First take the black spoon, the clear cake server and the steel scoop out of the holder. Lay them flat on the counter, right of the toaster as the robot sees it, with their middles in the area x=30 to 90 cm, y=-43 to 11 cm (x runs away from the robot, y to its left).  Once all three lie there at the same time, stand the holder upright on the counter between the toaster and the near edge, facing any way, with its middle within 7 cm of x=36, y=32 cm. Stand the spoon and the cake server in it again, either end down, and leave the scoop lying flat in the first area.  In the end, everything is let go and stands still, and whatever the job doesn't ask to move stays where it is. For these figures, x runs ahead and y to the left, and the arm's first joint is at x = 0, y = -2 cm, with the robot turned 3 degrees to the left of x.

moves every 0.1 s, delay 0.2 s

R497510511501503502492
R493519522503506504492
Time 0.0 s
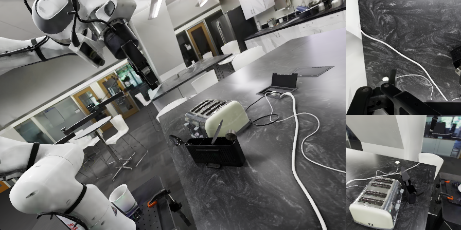C517 R480514363516596479476525594088e351454352

R491528533504509506493
R493523527504507505500
R493524528504508505500
R492525530505509506500
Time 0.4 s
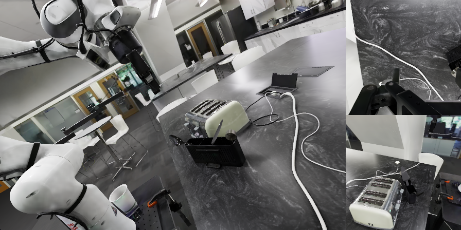C517 R478519368512597480479522595080e353454353

R490528535506510506500
R493521527504508505500
R493522528504508505500
R493524531505509505500
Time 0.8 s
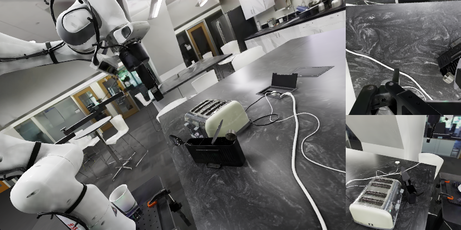C517 R476527377505598483485518597080e356452354

R492529536506511506500
R495522528504508504500
R495524529504509504500
R495525531505509504500
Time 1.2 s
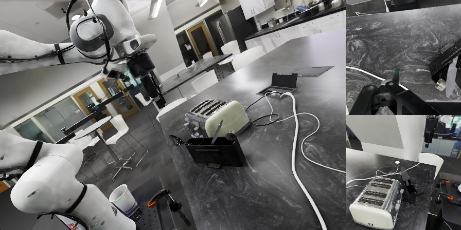C517 R473534385498599486492513599080e360451355

R493529537506511505500
R495522528505508504500
R495524529505509505500
R495525531505509505500
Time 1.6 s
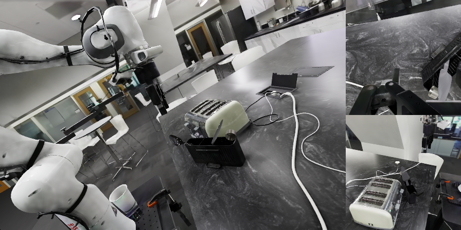C517 R470541393493599491500509600080e365450357

R493529537505511505500
R495523529504508504500
R494524530504509504500
R494525532505510505500
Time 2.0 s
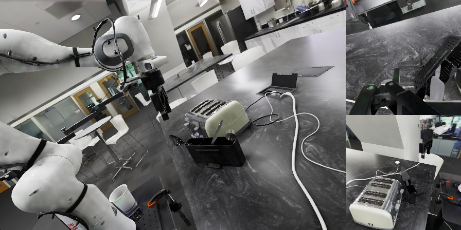C517 R468548402487599495507506600080e370449358

R492528537506511506500
R495522528504508504500
R495524529504509505500
R494525532505510505500
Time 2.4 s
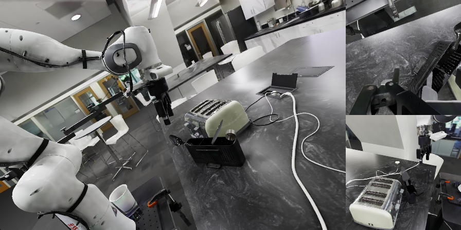C517 R466555410482598501514502599080e376449360

R492529537506511506500
R494522529504508504500
R494524529504509505500
R494525532504510505500
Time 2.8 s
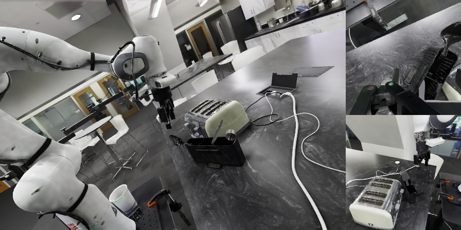C517 R464563419477597506522499598080e382448362

R493526535505511506500
R495522529504509505500
R496520526503508504500
R498517523503507503500
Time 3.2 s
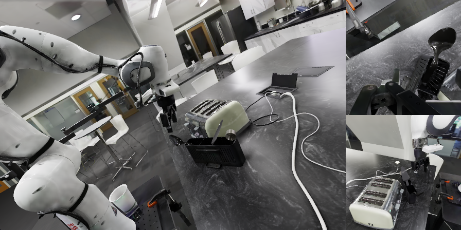C517 R461570427473595512530497595080e388449365

R498514523503507503500
R498512521503506503500
R499509519503506503500
R500507517502505502500
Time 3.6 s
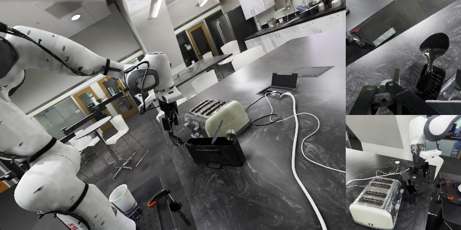C517 R460575432470594515535496594080e393450367

R501506515502505502500
R501505515502504502500
R501505515502504502500
R502505515502504501500
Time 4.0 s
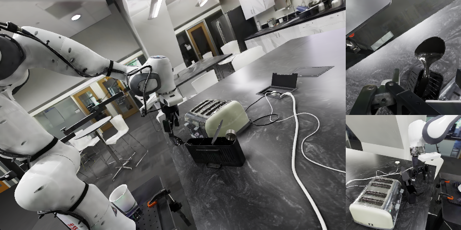C517 R459578435469593517538495593080e396450368

R502503513502504501500
R502501510502503501500
R503500508501503501500
R503499507
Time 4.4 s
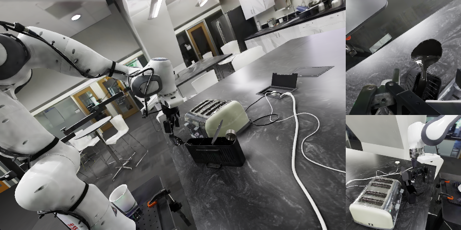C517 R458580437468593519539495592080e397451369

R503499507
R503499507
R502499506
R501499504
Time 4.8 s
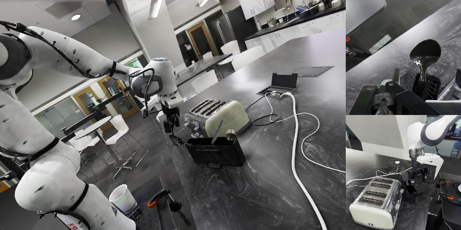C517 R458580438468593520540495591080e398451369

R501500502
hold
hold
hold
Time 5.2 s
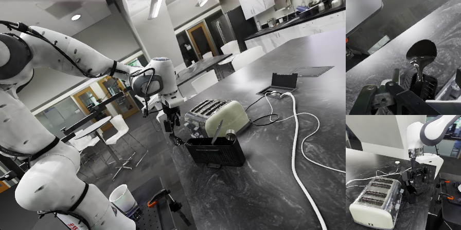C517 R459580439468592520542494591080e399451370

hold
R495514503501500499500
R492525505
R488533506
R489528502
R491525501
R493521500
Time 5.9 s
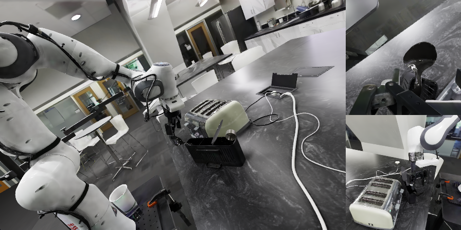C517 R457585441468592521543494590080e401452371

R493519500
R493517500
R493514499
R494512499
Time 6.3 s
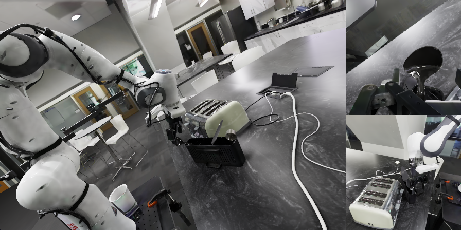C517 R456592443468592521543494590080e405453373

R495511498501498498500
R495510498501498498500
R494510498501497498500
R495508497501497499500
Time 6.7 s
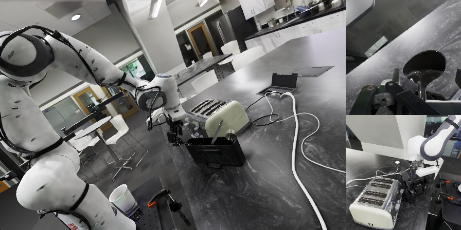C517 R455595444469593521544494590080e407454375

R496505497
R497503496
R498502496
R498501496
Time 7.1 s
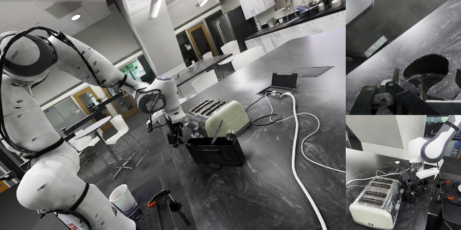C517 R454597444469593521544494590080e408455375

R498501496
R498501496
R499500497
R500499497
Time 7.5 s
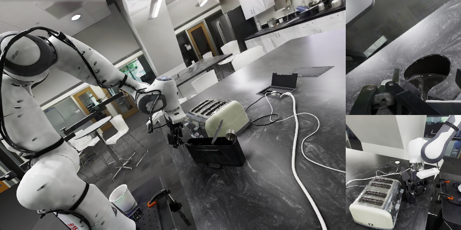C517 R454598444469593521542493590080e408455375

R500499498
R500498499
R500498499
R501498499
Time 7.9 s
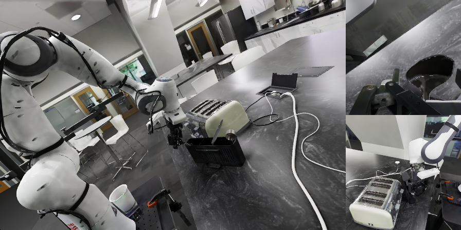C517 R453598443469593521541493591080e408455375

R501498499
R500498499
hold
hold
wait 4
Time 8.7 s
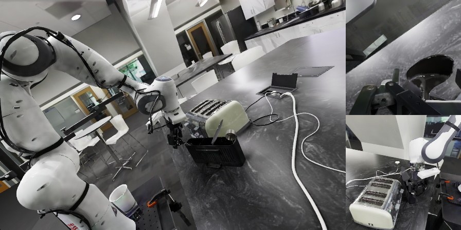C517 R453597443469593522541493591080e407454375

R500500500500500500460
R500500500500500500460
R500500500500500500460
R500500500500500500460
R500500500500500500460
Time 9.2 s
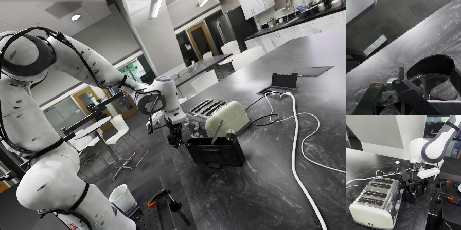C517 R453597443469593521541493591062e407454375

R500500500500500500460
R500500500500500500460
R500500500500500500460
hold
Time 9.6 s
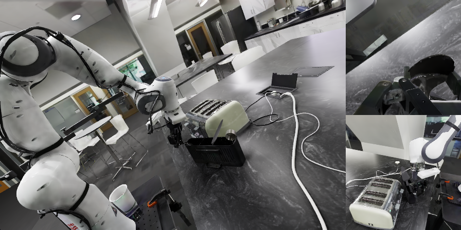C517 R453597443469593522541493591054e407454375

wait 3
R493478502
R486455505
R479435507
R474421508
R474419501498502499490
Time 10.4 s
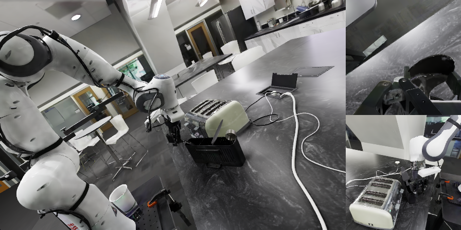C517 R452593444469593522541492591054e403453373

R476421494497503497490
R489451478495504495490
R501481465493505494490
R511505455491506494490
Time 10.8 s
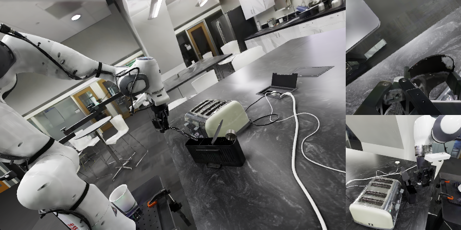C517 R447570446471593522541491591054e386449366

R511513462492505496490
R517517463493505495490
R521518464493505493490
R524519461492506492490
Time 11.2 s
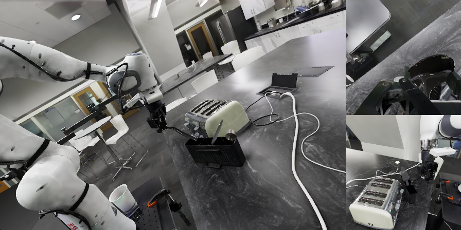C517 R448568435476595518545494589054e376449362

R519514469493505493490
R519514468494505493490
R520515466493505493490
R523518461493505492490
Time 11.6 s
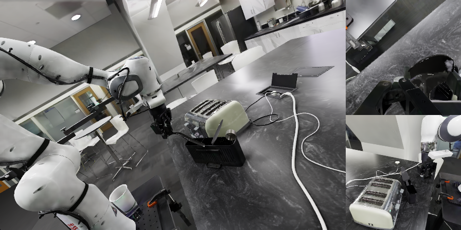C517 R453573425482597514548496587054e376449362

R519514469494504493490
R519516468494504493490
R520517467493505493490
R523520463493505492490
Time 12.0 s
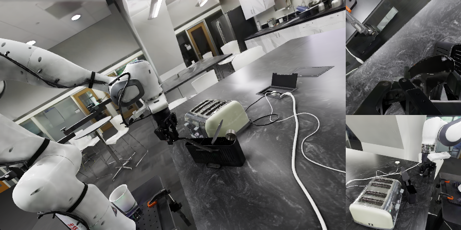C517 R458578415488599510552497586054e376449362

R519517471494504494490
R519519471494504494490
R521522471494504494490
R524526467494505493490
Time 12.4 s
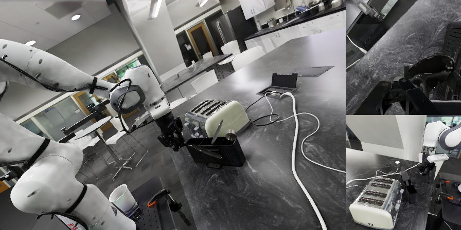C517 R463582405495600505555499583054e377449363

R520523474495504495490
R520525474495504495490
R521526474495504494490
R523528470494504494490
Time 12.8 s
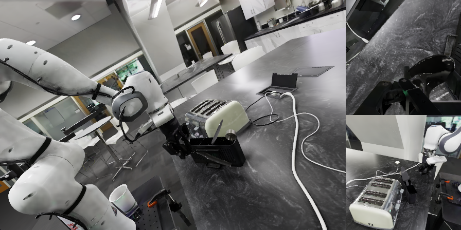C517 R468588395501600500559499581054e381449363

R518524478496503495490
R518526478496503496490
R520528478496504495490
R522531474496504494490
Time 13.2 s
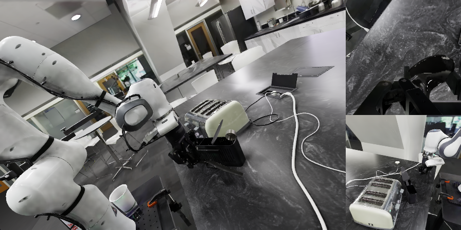C517 R472594385507600494562500579054e388449364

R518527482498503496490
R518529482499503496490
R521530481498504495490
R525532476497504494490
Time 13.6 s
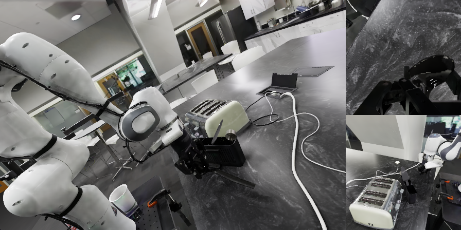C517 R476600376512598488564502576054e397450362

R522528483499504496490
R523531482500504496490
R525533481499504496490
R525535478498504495490
